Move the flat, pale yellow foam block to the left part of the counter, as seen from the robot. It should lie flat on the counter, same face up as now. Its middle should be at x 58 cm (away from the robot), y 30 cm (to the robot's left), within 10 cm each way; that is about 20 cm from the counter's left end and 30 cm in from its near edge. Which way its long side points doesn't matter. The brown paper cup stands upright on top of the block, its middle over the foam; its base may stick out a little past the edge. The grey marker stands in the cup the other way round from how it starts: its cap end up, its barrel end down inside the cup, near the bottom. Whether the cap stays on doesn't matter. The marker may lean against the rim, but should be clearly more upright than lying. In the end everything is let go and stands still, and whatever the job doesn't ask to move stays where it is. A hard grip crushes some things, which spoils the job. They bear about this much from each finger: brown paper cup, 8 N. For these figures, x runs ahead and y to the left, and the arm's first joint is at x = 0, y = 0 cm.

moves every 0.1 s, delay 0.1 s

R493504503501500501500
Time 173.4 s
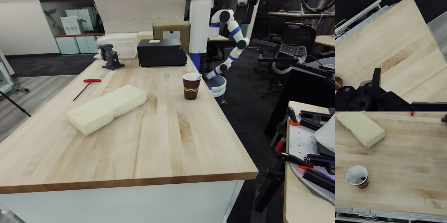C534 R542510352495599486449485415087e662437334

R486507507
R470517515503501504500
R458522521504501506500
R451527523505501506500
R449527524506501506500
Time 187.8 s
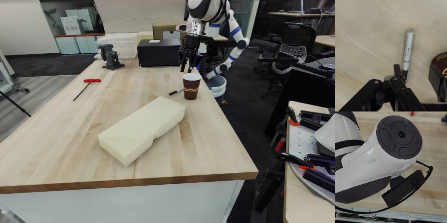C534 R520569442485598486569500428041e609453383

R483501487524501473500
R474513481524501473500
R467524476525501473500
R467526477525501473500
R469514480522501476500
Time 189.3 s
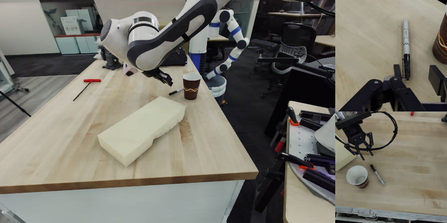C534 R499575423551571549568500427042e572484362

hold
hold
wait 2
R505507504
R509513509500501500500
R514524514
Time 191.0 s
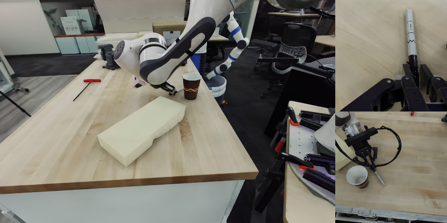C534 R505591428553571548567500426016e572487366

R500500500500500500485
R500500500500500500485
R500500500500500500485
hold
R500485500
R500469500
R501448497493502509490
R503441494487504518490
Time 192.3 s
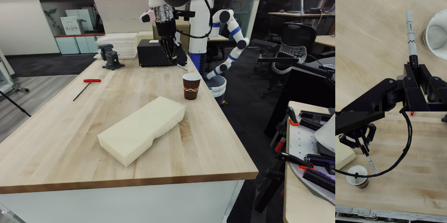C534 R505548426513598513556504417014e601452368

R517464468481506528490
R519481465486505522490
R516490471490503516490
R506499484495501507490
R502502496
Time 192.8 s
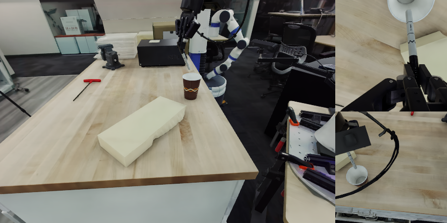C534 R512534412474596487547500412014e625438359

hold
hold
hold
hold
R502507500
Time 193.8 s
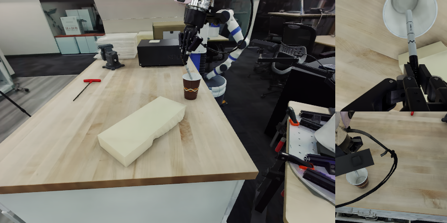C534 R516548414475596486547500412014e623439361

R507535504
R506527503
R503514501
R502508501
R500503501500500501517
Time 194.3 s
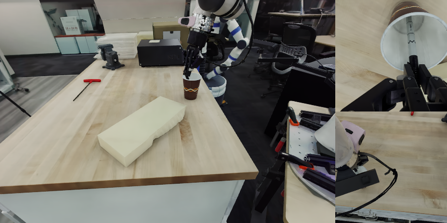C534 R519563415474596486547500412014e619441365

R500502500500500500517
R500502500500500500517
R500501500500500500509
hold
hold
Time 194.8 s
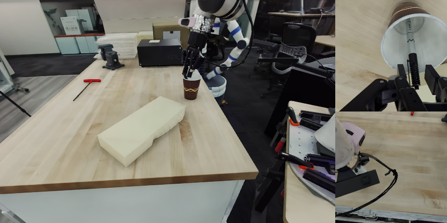C534 R519563415474596486547500412032e619441365

hold
R502484500502498499540
R503467500504496498540
R507461496515487493540
R510471492526478488540
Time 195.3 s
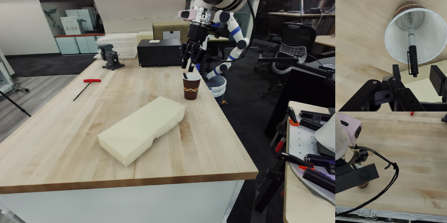C534 R520555416477597491553505415049e622440362

R509497488531476487534
R510511489531475487524
R512521493531475488515
R510520493528478489506
R507513494518486493500
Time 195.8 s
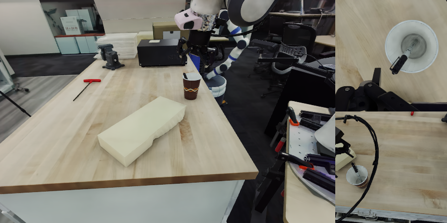C534 R524555411492594533586524454087e627437355

R506515494520484493500
R506517495525478490500
R506518491520485494500
R505516491520484493500
R505514496527476489500
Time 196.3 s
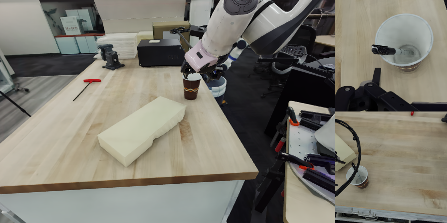C534 R528564406488575565598518497087e622438354

R509522486527477491500
R509517486523481493500
R502503497512491496500
R500500500503498500500
R498497503
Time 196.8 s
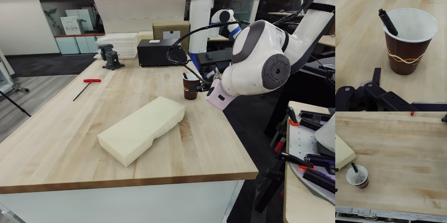C534 R532571402473550582595500531087e615441353

R500498501
hold
hold
hold
hold
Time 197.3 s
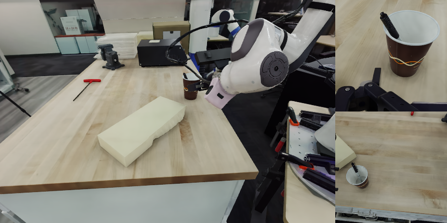C534 R531571402473550582595500531087e615441354

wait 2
R498505508
R495510517
R491517530
R487519537
R487513534
R489506528
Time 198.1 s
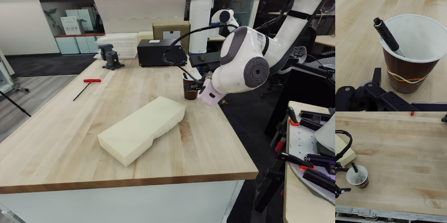C534 R528576415473550582595500531087e609444359

R492501516
R496502511
R498503505500500500493
R499502503500500500493
R499501501500500500495
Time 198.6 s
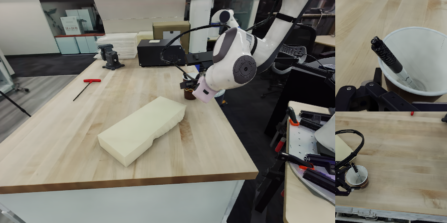C534 R525577422473550582595500531083e607446363

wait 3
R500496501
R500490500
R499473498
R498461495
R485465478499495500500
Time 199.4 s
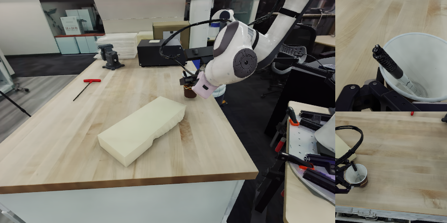C534 R524570422472549582595500531080e610444361

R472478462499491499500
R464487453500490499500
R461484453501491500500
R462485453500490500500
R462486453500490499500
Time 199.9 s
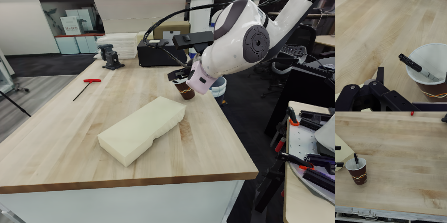C534 R507558400459550576588500548080e615441354

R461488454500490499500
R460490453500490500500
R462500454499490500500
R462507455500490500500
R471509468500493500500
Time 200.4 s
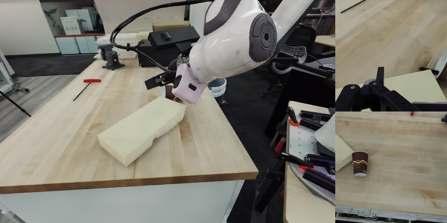C534 R487554374444550566577500564080e610443351

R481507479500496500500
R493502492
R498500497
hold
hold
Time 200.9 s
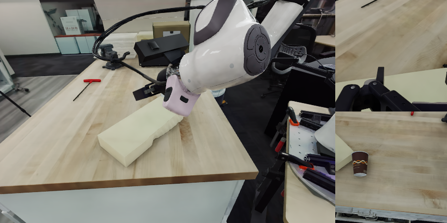C534 R481556366441550563573500568080e603446351

hold
R502500504498505500507
R504501508497510501507
R508502518493520502505
R512504524489529503500
R514504528487534503500
R514504528487535504500
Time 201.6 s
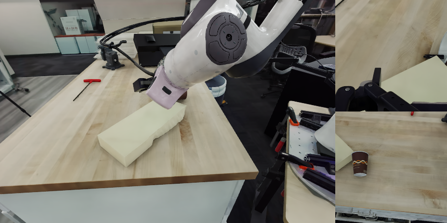C534 R486557375463557573592511537087e601448352

R515505529487536503500
R514504529486536503500
R514504528486536504500
R515504528486536504500
R515505527486536503500
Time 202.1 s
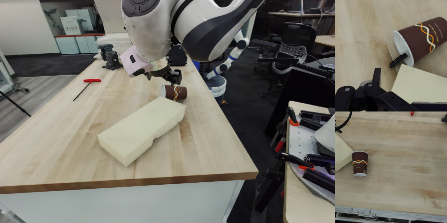C534 R494560392508575566592520466087e594454358

R513504527486535504500
R513504527486535504500
R513504527486536504500
R511503524487532503500
R509503521488528503500
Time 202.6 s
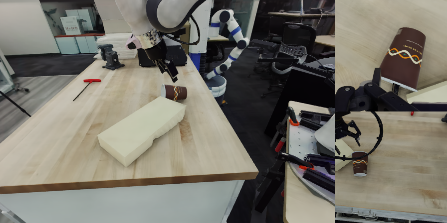C534 R502562408535589528548509413087e590461369

R506502511492519502500
R503499507495511502500
R500499499498505501500
hold
hold
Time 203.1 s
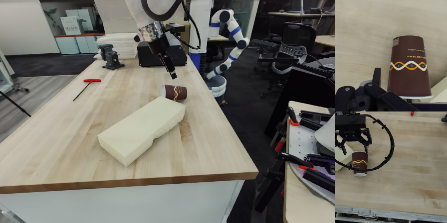C534 R505563413537592509523500403087e589465376

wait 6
R499508499
R497515498
R494530497501499500500
R493537497501498500500
R494536498
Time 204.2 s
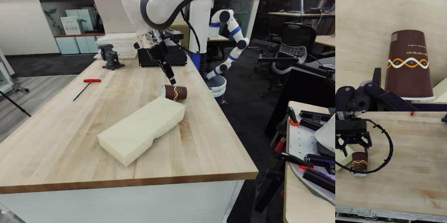C534 R503571412538592509524500403087e587468376

R496529500
R496522502
R496520500
R497515500
R498508501
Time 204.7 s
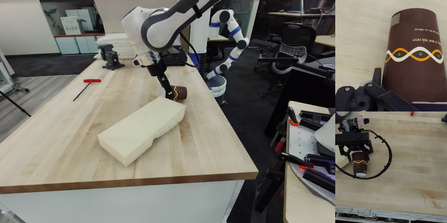C534 R502585411538592509525500403087e583474378

R499502502501500500491
R499501501500500500491
R500502500500500500493
R500503500
R500503500
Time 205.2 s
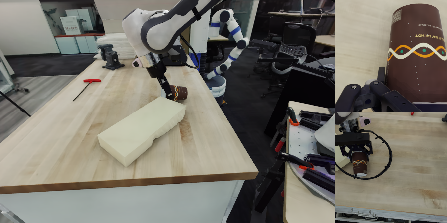C534 R501586411538592510525500403078e582475378

R500503500
R500503500
R500503500
R500502500
R500502500
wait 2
R500500500500500502500
R501499500499500504500
R503496500498500509500
R505492501497500512500
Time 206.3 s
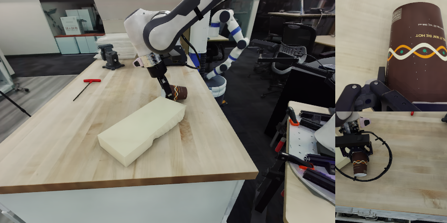C534 R501587411533594509525500403078e585472378

R507488501496499514500
R507486500496498515500
R508488500495496516500
R510489500494494517500
R510488501493493518500
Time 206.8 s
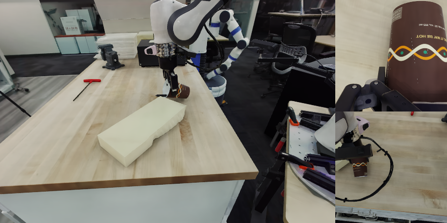C534 R503582412507600501529499404078e598459380

R509488500493492519500
R509488499493491519500
R509488500493491519500
R509488500491491518500
R508488499490490518500
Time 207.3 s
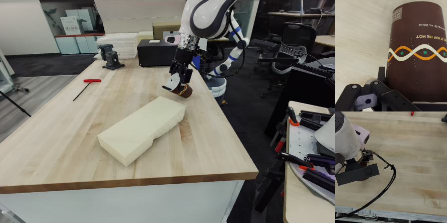C534 R508578413474595486544499410078e614451384

R507489499489489517500
R506491500488488517500
R506492499487487516500
R506491500487487516500
R506490500487487516500
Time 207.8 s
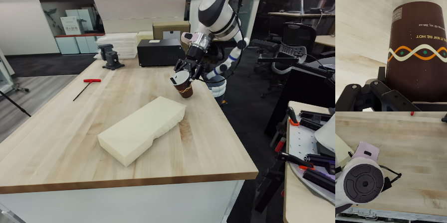C534 R512574414453578459562497422078e629455399

R506490500487487516500
R506491501488488515500
R505492501489489513500
R503493500493492509500
R502494500496495506500
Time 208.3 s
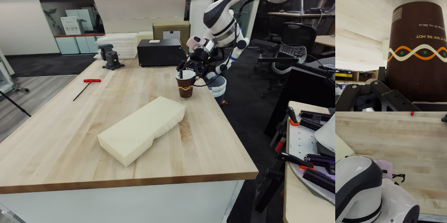C534 R516571414447553434578499437078e640469414

R501496499499497502500
R500496499
R499497501
R500498500
hold
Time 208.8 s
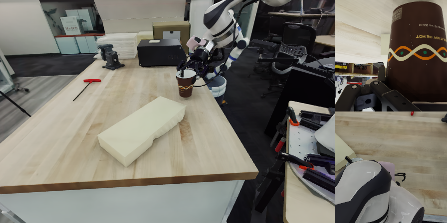C534 R516570414447550431580500439078e641472416

hold
hold
hold
hold
R499496499
R498492498
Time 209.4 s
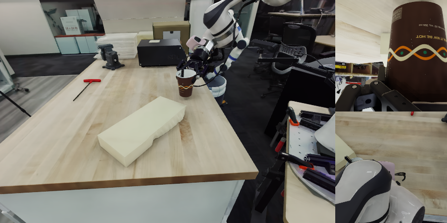C534 R516570414448550431580500440078e641471415

R496482495
R496475493499501501500
R495473490
R494475488
R488480482499500501500
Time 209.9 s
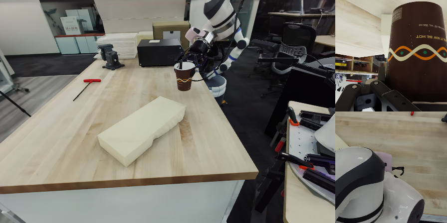C534 R513559410447549431580500440078e641467412

R484485477
R479494471
R475498466499501501500
R473500463
R473501464
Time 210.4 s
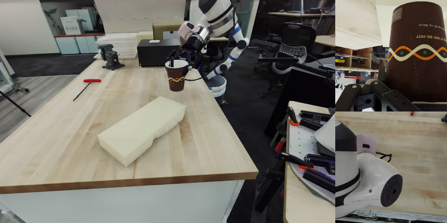C534 R503554395447548430580500440078e636464409

R473501464
R473500464499500501500
R474501465
R474502467498501501500
R476504470
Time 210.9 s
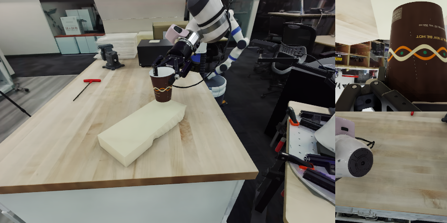C534 R490554375447547429580500440078e626466408

R479505473
R484505479
R486506482499501501500
R491505489
R494504494
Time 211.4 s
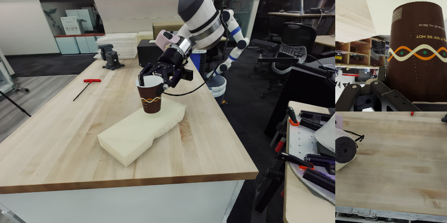C534 R482556362447545429580499440078e618470408

R497501499
hold
hold
hold
hold
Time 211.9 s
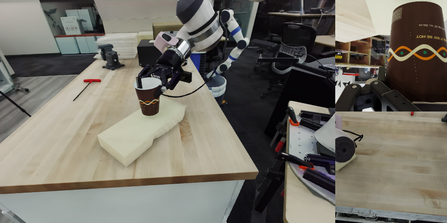C534 R481557361446545429580500440078e617471409

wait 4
R500504500
R500508500
R500513500
R500514501
R500510501
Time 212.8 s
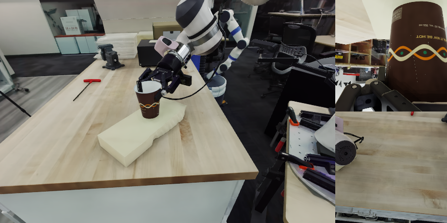C534 R480561361446545429579500439078e616473410

R500506500
R500503500500499500510
R500503500500499500510
R501502501500500500507
hold
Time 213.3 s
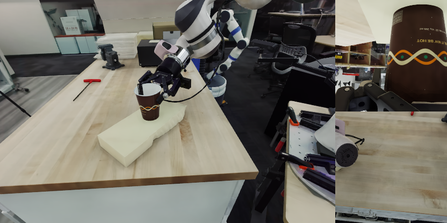C534 R480563361446544428580500440088e615475411

hold
hold
hold
hold
hold
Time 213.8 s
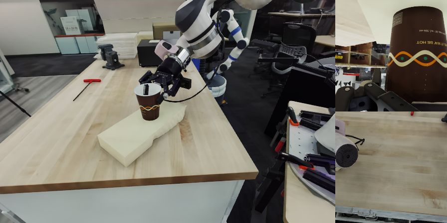C534 R480563361446544429580500439088e615475411

hold
hold
hold
hold
hold
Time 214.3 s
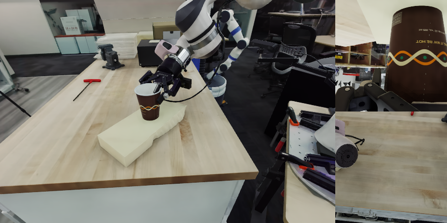C534 R481563361446544429580500439088e616475411

hold
R505499506
R509498512
R521494525
R528490534
R529476535
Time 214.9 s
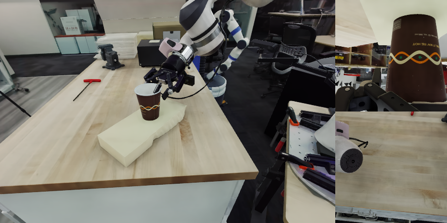C534 R486562369446545429579500439088e621472411

R525464529
R516467517
R511477510
R504491504
R501497501
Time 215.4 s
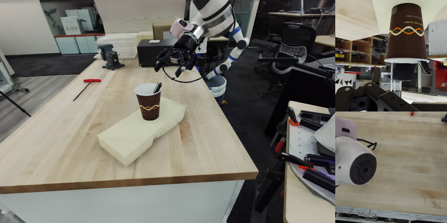C534 R495549381446545429580500440088e633463408

hold
hold
hold
hold
hold
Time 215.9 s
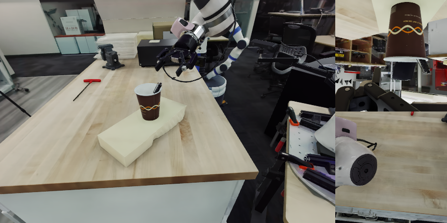C534 R496548381446545429580500440088e633463408

hold
hold
hold
hold
hold
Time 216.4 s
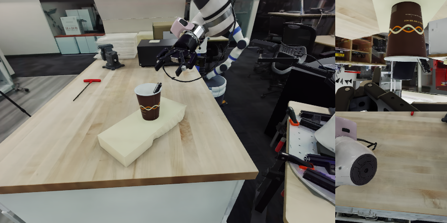C534 R496548381446544429580500439088e633463408

hold
hold
hold
hold
hold
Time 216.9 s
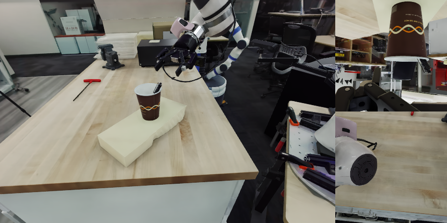C534 R496548381446544429580500439088e633463408

done
